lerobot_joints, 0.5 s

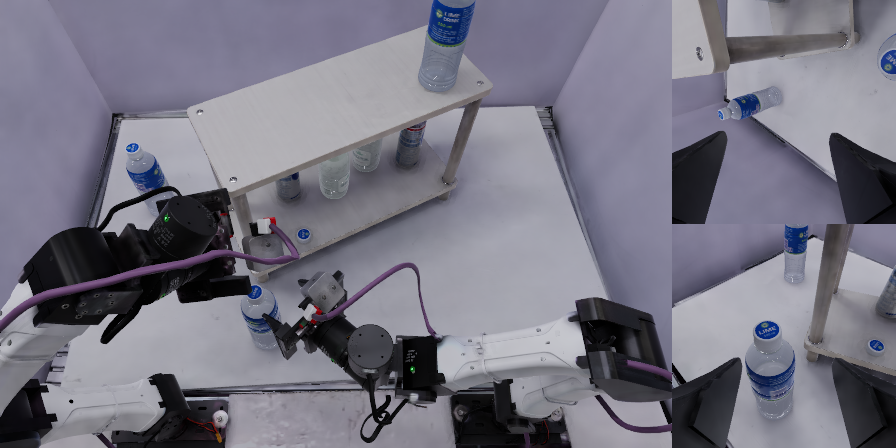R joints 85 78 40 35 38 2, 136 84 228, 69 73 -3, 73 -69 1, 72. L joints -59 62 93 -80 -26 37, 183 192 346, 68 -27 -68, -73 -19 -65, 82. Camera -169 14 942, 53 -1 -85, -2 -100 0
{"right_j1.pos": 85.0, "right_j2.pos": 77.7, "right_j3.pos": 39.7, "right_j4.pos": 35.3, "right_j5.pos": 38.4, "right_j6.pos": 1.7, "right_grip.pos": 82, "left_j1.pos": -59.1, "left_j2.pos": 61.6, "left_j3.pos": 92.8, "left_j4.pos": -79.9, "left_j5.pos": -25.8, "left_j6.pos": 37.3, "left_grip.pos": 93}

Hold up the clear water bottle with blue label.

{"right_j1.pos": 86.5, "right_j2.pos": 80.6, "right_j3.pos": 42.0, "right_j4.pos": 37.0, "right_j5.pos": 38.6, "right_j6.pos": 1.1, "right_grip.pos": 82, "left_j1.pos": -57.8, "left_j2.pos": 63.6, "left_j3.pos": 95.8, "left_j4.pos": -84.3, "left_j5.pos": -23.8, "left_j6.pos": 40.7, "left_grip.pos": 93}
